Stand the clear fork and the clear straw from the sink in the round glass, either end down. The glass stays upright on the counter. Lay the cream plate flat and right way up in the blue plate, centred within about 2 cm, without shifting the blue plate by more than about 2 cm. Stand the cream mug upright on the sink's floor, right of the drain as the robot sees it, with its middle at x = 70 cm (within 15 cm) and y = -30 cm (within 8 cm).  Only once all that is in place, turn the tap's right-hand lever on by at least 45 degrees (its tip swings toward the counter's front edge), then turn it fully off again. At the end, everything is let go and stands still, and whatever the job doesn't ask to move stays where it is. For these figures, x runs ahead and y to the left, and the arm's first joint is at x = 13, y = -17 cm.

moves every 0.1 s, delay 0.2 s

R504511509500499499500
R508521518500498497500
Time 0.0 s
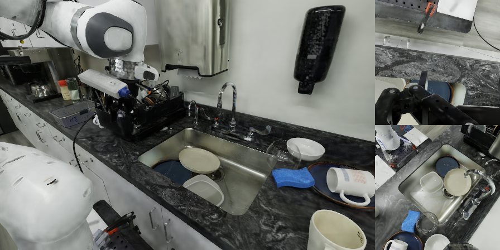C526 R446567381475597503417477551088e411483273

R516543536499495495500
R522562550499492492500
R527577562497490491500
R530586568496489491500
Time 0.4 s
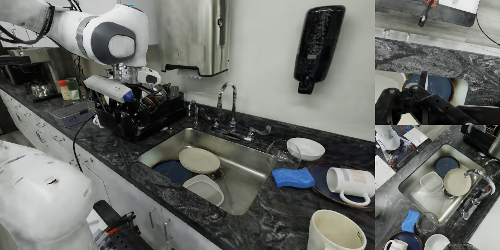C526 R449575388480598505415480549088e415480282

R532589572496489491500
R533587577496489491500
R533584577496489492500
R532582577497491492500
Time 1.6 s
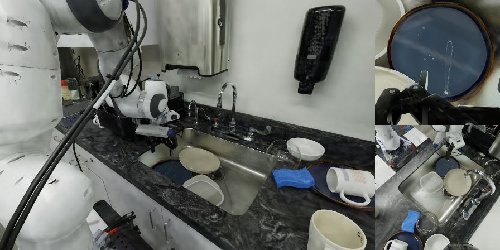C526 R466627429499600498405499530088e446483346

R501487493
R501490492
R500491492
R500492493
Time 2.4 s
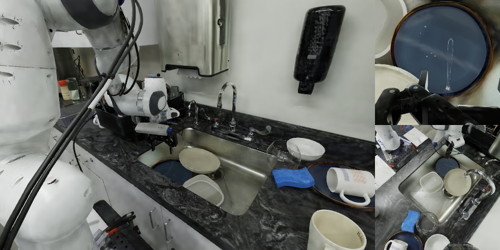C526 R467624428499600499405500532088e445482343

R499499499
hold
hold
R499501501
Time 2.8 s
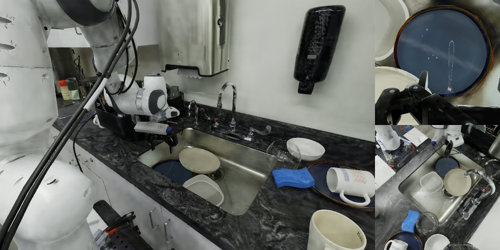C526 R467623427500600498405500532088e444481342

hold
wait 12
R501513502500499500485
R502525502500499500485
R503544504500499500463
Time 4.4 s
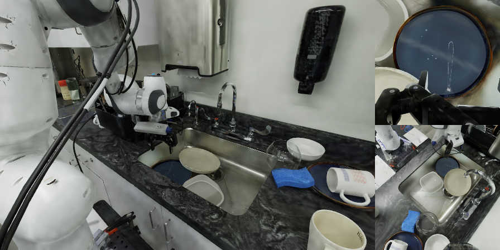C526 R466623427499600498405500532087e445481342

R506558506501498499473
R508563507501498499460
R510562508501498498464
R509551509502498498472
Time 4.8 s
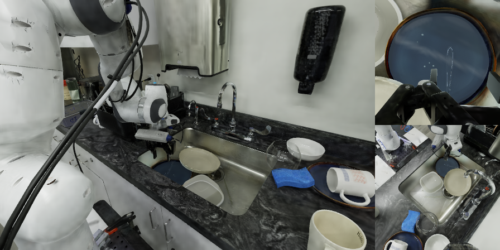C526 R465636426498600497405499532057e449486349

R508541510502498497481
R507532510502499497490
R507528510502499497500
R507525509502499497500
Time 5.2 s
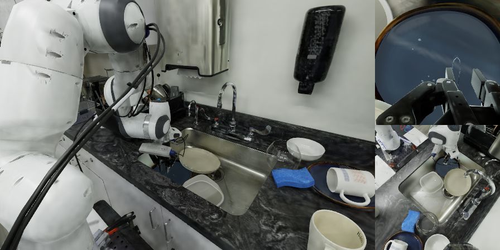C526 R466649426497600497405498531029e453493358

R507523508501498497500
R507517507501498497500
R507510507502498497500
R507507507502498496500
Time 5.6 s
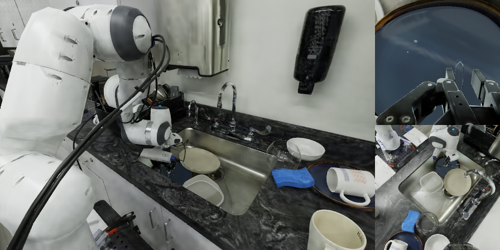C526 R466656426496600497405498531028e455498362

R506507505502498497500
R506507505501499497471
R506506504501499497471
R505506503501499497474
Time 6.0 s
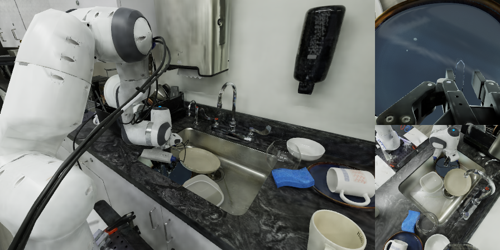C526 R466656427497600498405498531026e455498363

R503507502501499498484
R502507501500499499488
R502507500500500499488
R502507500500500500488
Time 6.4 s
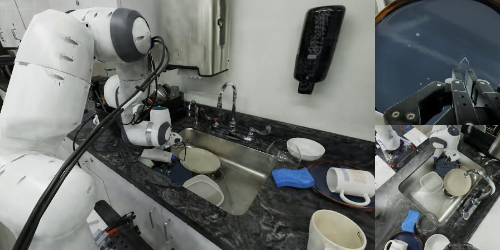C526 R467656428499600498405500530012e454499363

R502507500
R502507499
R502507499
R502507499
R502507499
R502507499
R502507499
R502507499
R502507499
R502507499
R502507499
R502507499
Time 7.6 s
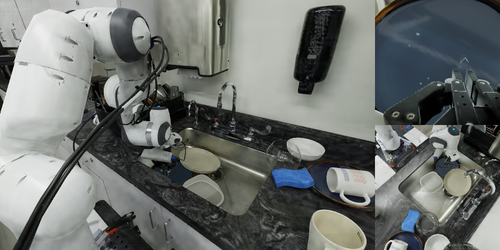C526 R467656428499600498405500530012e454499364

R502507499
R502507499
R501495499
R501483499
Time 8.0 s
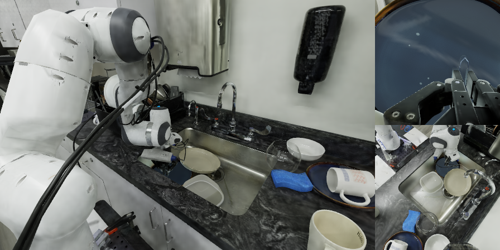C526 R467656428499600499405500530012e453498363

R499468493499496500490
R497454486498492499490
R492435467495481499490
R489422449492470499490
R499411437490464498490
R511405431489461497490
